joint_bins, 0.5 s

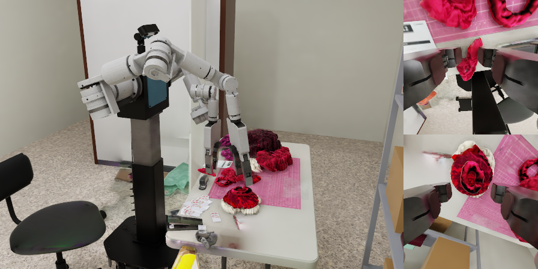R joints 20 88 129 65 133 -50 7, 617 -205 143, 15 9 -99, -53 85 0, 101. L joints -123 -106 159 -99 -31 122 -83, 369 66 19, -1 0 -100, -7 -100 0, 48. Camera 955 -1672 900, -33 88 -34, 94 35 0

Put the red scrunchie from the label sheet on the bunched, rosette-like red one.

128 128 128 128 128 128 128 255 130 130 127 125 131 131 142 121
